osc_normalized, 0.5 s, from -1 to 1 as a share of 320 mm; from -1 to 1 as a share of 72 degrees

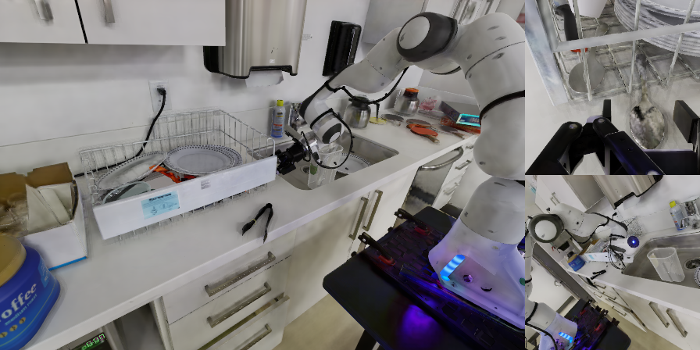R 647 116 30, 23 84 -49, 96 -28 -2, 62. Camera -29 684 532, 67 -54 -51, -59 -80 7

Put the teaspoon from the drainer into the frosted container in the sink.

[-0.001, -0.001, -0.011, 0.000, 0.000, 0.000, -0.31]
